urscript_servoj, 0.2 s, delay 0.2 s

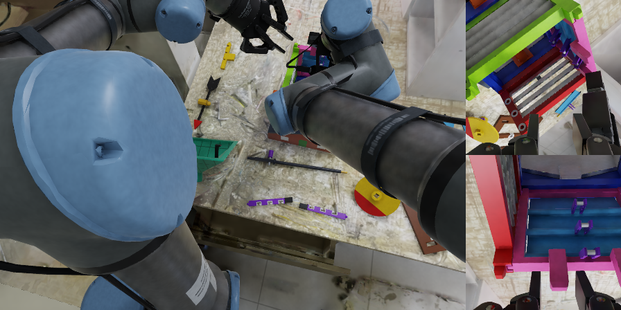R joints -53 -114 -107 -23 69 -144, 671 -41 258, 54 -4 -84, 8 100 0, 27. L joints -77 -106 -102 -64 49 -41, 607 82 331, 12 -64 -76, 77 -42 48, 27. Camera 91 7 885, 36 21 -91, 23 -96 -13
servoj([-0.9330, -1.9970, -1.8703, -0.3992, 1.2104, -2.5181]) # right
rq_move(176) # right
servoj([-1.3466, -1.8425, -1.7854, -1.1213, 0.8603, -0.7078]) # left
rq_move(176) # left

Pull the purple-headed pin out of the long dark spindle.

servoj([-0.9326, -1.9501, -1.8774, -0.4363, 1.2347, -2.4711]) # right
rq_move(177) # right
servoj([-1.3640, -1.8243, -1.7967, -1.1292, 0.9181, -0.3921]) # left
rq_move(175) # left
